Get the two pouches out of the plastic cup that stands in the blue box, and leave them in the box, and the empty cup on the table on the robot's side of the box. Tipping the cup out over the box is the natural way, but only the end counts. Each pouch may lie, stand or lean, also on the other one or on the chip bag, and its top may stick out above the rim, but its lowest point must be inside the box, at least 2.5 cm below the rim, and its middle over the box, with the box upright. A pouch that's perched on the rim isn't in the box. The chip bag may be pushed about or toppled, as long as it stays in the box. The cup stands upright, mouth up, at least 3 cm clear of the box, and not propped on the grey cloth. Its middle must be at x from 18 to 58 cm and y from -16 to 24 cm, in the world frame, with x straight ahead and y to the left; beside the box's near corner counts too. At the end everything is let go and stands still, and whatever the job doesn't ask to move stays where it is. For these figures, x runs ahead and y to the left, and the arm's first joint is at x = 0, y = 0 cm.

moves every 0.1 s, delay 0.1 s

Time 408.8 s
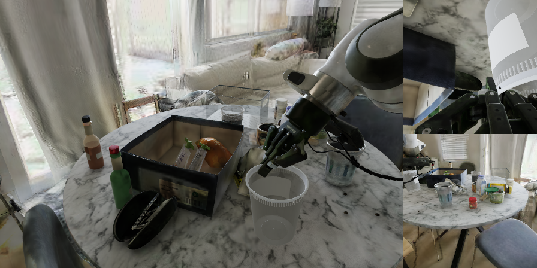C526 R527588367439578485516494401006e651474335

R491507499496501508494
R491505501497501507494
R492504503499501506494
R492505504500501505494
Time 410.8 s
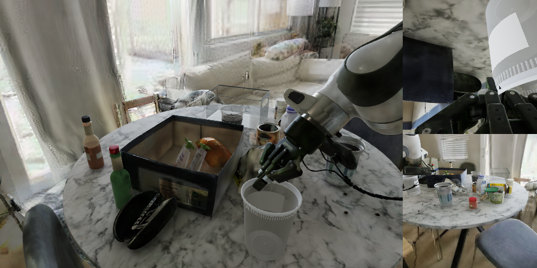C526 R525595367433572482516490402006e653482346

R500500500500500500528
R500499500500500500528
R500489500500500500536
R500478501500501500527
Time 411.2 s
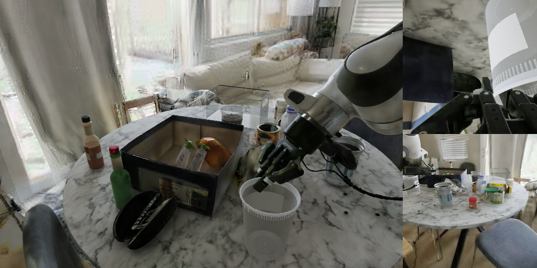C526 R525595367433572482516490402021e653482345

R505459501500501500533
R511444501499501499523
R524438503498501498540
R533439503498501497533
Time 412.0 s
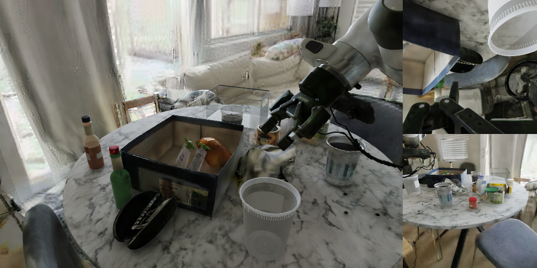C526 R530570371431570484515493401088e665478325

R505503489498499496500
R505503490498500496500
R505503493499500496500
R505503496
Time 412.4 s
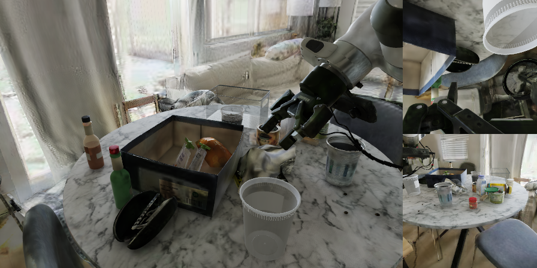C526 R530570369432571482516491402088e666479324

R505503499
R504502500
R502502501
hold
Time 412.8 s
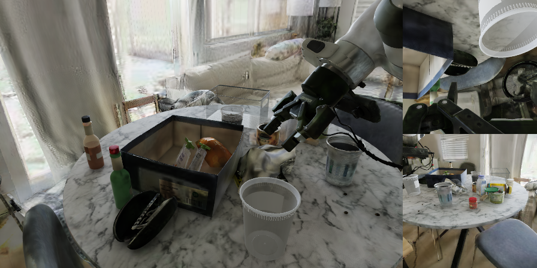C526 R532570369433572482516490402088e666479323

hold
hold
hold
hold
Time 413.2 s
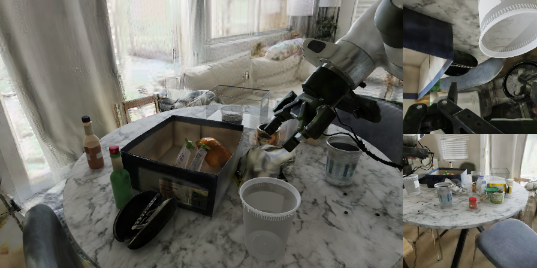C526 R532570369433572482515490402088e666479323

hold
hold
hold
hold
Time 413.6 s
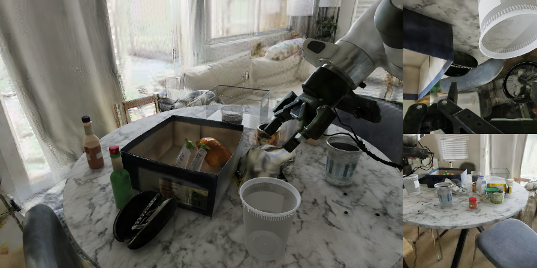C526 R532571369434573482515490402088e666478323

hold
hold
hold
hold
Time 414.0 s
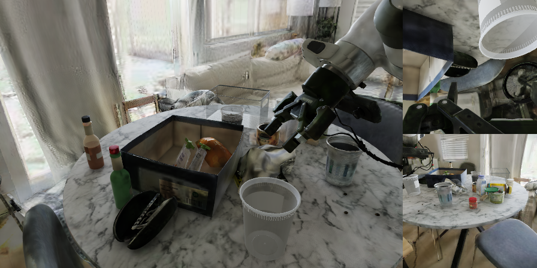C526 R532571369434573482515490402088e666478323

done
